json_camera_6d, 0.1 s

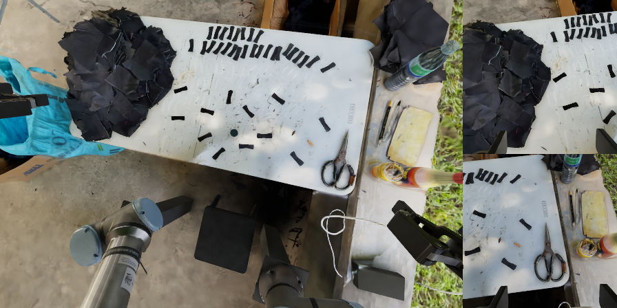R 297 92 276, 27 -34 90, 94 31 -16, 88. L -404 -121 368, 24 -38 89, 95 30 -13, 87. Camera 724, -13 -10 -99
{"right": {"position": [0.297, 0.092, 0.276], "rotation": [0.225, -0.890, -0.398, 0.937, 0.309, -0.161], "gripper": 0.088}, "left": {"position": [-0.404, -0.121, 0.368], "rotation": [0.220, -0.874, -0.433, 0.946, 0.300, -0.125], "gripper": 0.087}}

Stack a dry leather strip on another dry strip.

{"right": {"position": [0.297, 0.092, 0.276], "rotation": [0.225, -0.890, -0.398, 0.937, 0.309, -0.161], "gripper": 0.088}, "left": {"position": [-0.398, -0.127, 0.379], "rotation": [0.244, -0.871, -0.426, 0.939, 0.322, -0.122], "gripper": 0.087}}
